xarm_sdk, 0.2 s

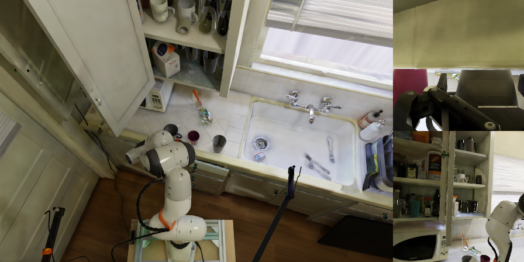R 593 73 25, 62 -67 -41, 73 69 -1, 88. Camera -132 -81 1507, 46 0 -89, -1 -100 0
arm.set_servo_cartesian([593.3, 73.5, 25.1, -178.7, 65.8, 134.5])
arm.set_gripper_position(850)

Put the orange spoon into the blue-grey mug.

arm.set_servo_cartesian([572.4, 96.5, 39.4, -179.9, 66.1, 133.1])
